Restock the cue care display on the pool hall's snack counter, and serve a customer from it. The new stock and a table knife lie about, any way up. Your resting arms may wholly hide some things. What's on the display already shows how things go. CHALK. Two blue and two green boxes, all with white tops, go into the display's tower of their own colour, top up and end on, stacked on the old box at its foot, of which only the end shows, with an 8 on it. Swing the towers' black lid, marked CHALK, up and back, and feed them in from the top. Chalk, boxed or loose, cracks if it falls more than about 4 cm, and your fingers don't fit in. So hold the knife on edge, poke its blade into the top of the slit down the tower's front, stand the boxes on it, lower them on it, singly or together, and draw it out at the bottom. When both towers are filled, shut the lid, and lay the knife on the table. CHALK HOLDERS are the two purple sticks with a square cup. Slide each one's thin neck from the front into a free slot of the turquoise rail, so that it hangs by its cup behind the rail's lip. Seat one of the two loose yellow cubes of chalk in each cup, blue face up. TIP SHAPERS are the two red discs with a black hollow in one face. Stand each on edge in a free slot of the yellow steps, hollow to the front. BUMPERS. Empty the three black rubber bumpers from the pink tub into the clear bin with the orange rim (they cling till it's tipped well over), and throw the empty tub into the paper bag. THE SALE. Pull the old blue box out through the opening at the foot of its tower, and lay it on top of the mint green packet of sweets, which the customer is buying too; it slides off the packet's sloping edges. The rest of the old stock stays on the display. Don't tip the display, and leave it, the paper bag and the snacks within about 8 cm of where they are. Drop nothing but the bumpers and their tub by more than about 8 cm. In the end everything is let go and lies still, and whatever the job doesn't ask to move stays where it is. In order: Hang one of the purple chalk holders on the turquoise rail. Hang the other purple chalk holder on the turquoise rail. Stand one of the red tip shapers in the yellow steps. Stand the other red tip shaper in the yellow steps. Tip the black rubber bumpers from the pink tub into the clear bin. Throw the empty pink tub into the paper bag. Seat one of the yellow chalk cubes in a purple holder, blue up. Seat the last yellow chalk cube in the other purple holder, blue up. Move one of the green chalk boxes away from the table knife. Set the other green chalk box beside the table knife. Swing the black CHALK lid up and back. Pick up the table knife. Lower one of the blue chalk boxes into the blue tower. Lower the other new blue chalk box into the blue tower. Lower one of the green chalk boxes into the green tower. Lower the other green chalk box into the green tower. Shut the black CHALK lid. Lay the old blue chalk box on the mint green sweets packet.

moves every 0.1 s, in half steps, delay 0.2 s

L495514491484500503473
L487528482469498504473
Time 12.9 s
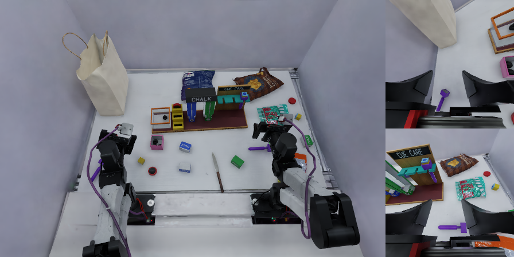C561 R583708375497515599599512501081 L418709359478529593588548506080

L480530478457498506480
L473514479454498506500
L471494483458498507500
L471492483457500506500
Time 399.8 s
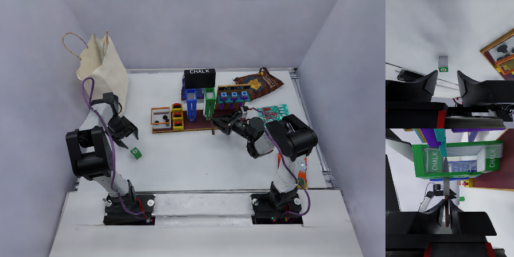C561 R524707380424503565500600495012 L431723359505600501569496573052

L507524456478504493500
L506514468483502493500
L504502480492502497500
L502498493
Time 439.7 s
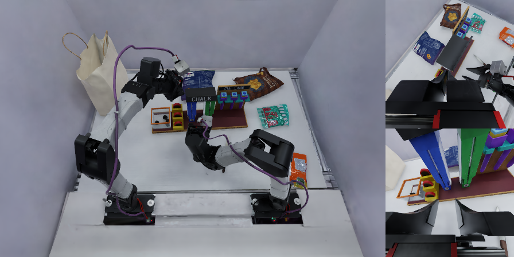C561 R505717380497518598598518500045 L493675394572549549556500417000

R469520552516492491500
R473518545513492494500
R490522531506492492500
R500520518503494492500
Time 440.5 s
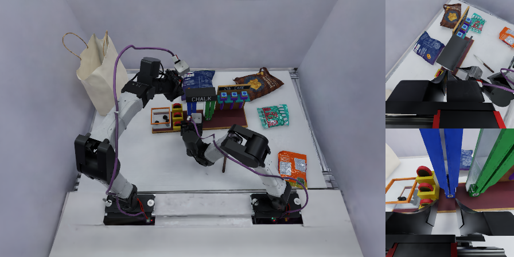C561 R500727389495512599600506504045 L493675394572549549556500417000

R505518506499496496500
R507518505
R507518505499498496500
R507516505
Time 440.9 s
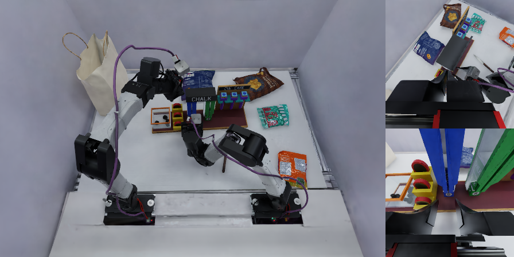C561 R501730390495514599600503505045 L493675394572549549556500417000

R507512505
R504506504
R504502504
R503500503
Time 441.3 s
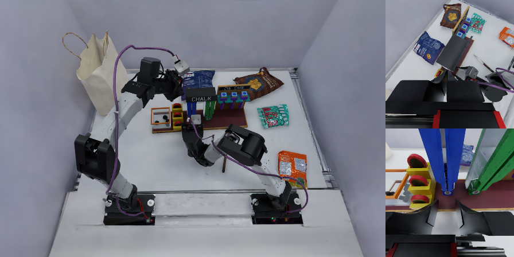C561 R502732390496515599600501504045 L493675394572549549556500417000

R503500503
R503500503
hold
R501504499
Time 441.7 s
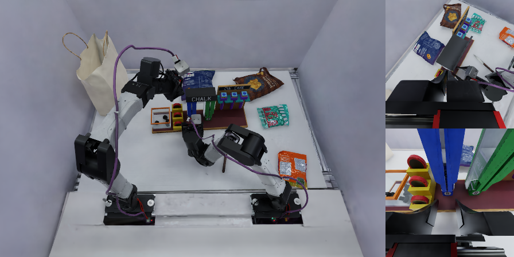C561 R502732391495514599600502505045 L493675394572549549556500417000

R503506497
R503506497
R503506497
R503504497
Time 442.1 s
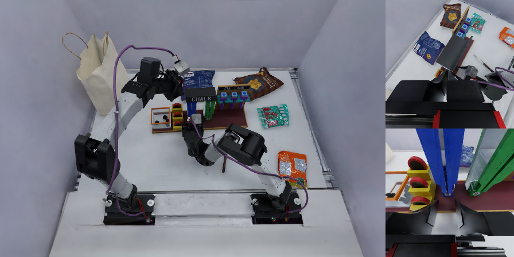C561 R502731391495513599600502505045 L493675394572549549556500417000

R503504497
R503504497
hold
hold
hold
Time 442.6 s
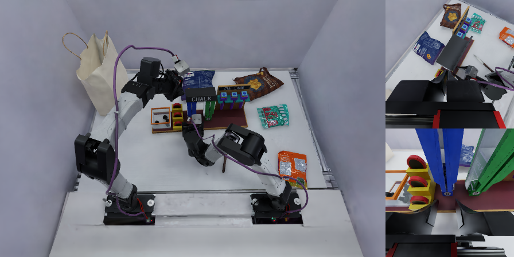C561 R502732391495514599600502505045 L493675394572549549556500417000

hold
R499502514499500499500
R497502524
R498502531497498497500
R495498534
R488492532
R484490527
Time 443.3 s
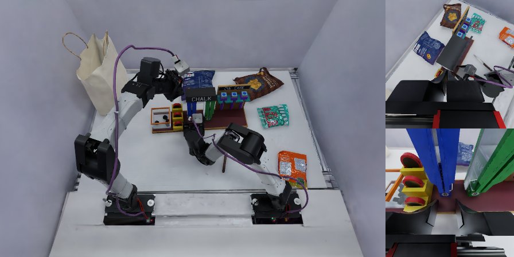C561 R504734393495515599600500505045 L493675394572549549556500417000

R485492522
R487494522500500500500
R489492523
R490492522
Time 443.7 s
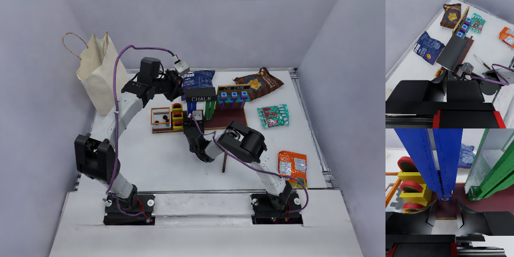C561 R503733396494515599600500506045 L493675394572549549556500417000

R492492518
R491492514
R491492511
R490490509
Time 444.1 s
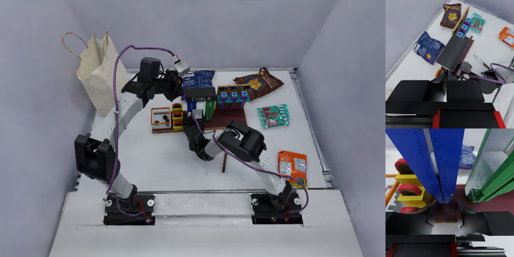C561 R503733398495515599600501505045 L493675394572549549556500417000

R492492509
R497496505
hold
hold
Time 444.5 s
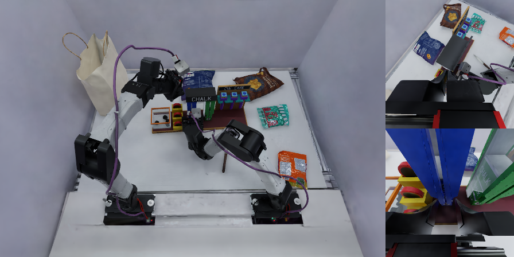C561 R502732399495515599600501505045 L493675394572549549556500417000

hold
R499498499501500501474
R500498500501500501474
R500498500501500501481
